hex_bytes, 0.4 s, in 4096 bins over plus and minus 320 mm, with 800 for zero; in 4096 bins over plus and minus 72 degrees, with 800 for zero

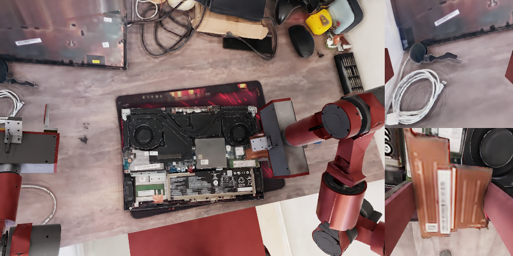R 283 621 95, 2 100 0, -17 0 99, 57. L -278 609 162, -14 39 91, 95 30 2, 92. Camera 686, 16 96 21, 99 -17 0

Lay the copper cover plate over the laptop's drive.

8EF7337D87F481B8967F680080080080080080002F
